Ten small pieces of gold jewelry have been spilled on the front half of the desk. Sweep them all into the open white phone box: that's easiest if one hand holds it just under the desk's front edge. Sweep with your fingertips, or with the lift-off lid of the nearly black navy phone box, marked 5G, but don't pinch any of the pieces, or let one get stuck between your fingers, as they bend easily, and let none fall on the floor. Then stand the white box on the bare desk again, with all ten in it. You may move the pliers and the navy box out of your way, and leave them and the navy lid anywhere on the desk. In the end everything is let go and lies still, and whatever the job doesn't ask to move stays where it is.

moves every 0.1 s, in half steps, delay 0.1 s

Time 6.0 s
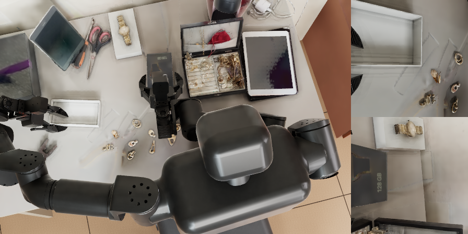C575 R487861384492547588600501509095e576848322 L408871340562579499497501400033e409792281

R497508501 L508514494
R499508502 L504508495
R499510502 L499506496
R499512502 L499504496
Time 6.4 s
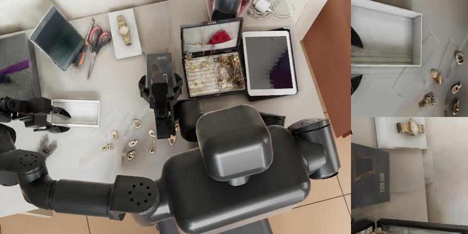C575 R487863384493546588600501507095e575847323 L409872340562578499497501400033e409793281

R499512502 L499502496
R499512502 L499502496
R500508500500502500500 L499502496
R500504500
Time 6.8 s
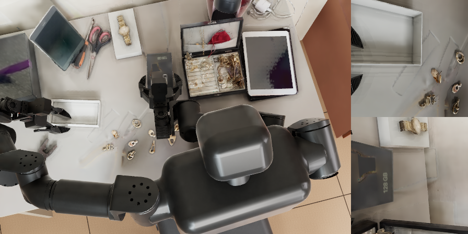C575 R487865384494547588600500506095e575847323 L409873339562579499497500400033e409793281

hold
hold
hold
hold
R500500500500500500460 L499500502500500500467
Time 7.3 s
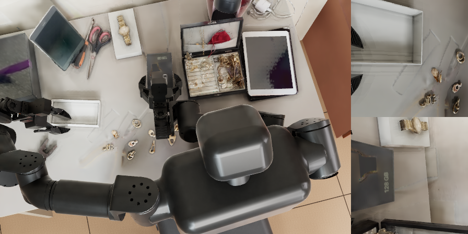C575 R487866385494546588600500506095e575847323 L409873339562579498498500400033e409793280

R500500500500500500460 L499500502500500500467
R500500500500500500460 L500500500500500500477
R500500500500500500460
R500500500500500500460
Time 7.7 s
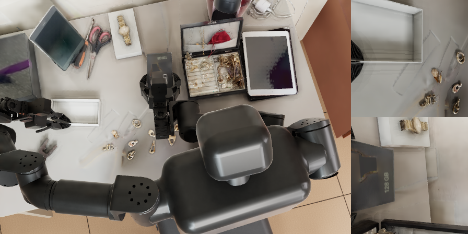C575 R487866385494546588600500506087e575847324 L409873339562579499498500400002e409793280

R500500500500500500460
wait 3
R498496518500498500490 L500490500
R497492539500496500490 L500480500
R499494552500494500490 L506458487
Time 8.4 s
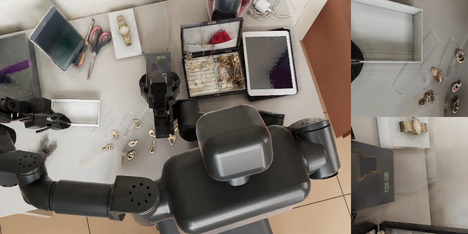C575 R486865389492547588600501509087e575846326 L409870338562579498498499400002e408790276

R500496555 L515444473502498501499
R500498555501496498490e501494515 L522460461503496499499
R500498555501494498490 L529482457503496499499
R501498553 L529496451501496498499
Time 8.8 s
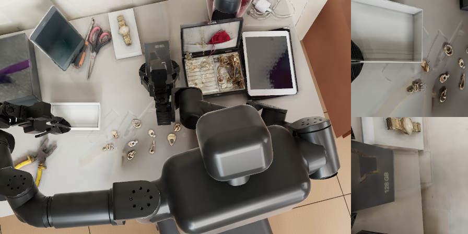C575 R485865397489547587599500513087e575845329 L412865331561579499500499400002e407786264

R500498555502496501490 L529494453503496499499
R501474534 L529496453503496499499
R506450515 L529496453503494499499
R499428504 L527496456
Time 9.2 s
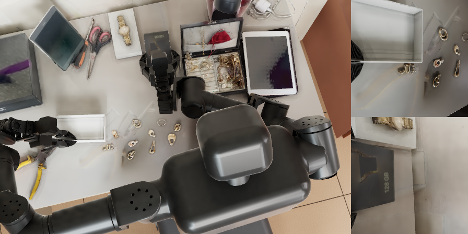C575 R486861404488547587599499514087e575843333 L418865320562579502504499400002e408784251

R499422504 L524494460500496500499
R499436502 L518494472
R486466480502484501490 L519494468503496499499
R474490458501468498490 L524496460
